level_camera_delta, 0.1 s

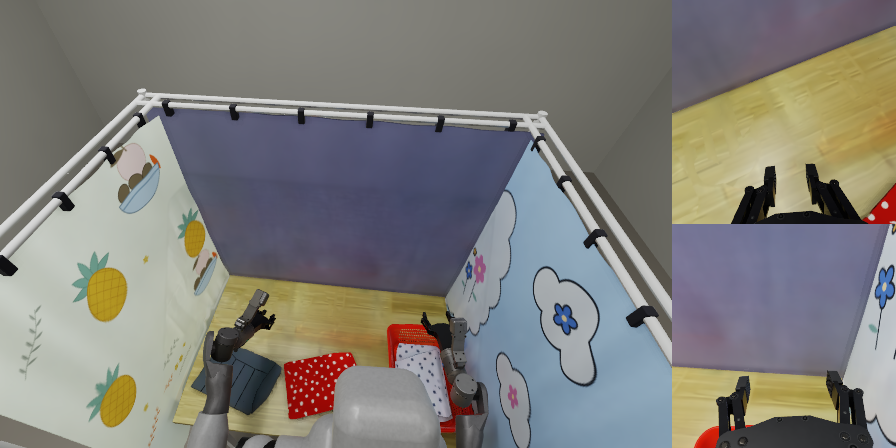R 356 1012 533, -4 19 98, 100 -2 4, 72. L -222 1078 564, 30 64 70, 90 5 -43, 29. Camera 1283, 1 73 68, 100 -2 0

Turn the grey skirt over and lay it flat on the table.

R504468508506503501500 L495505496498509505499
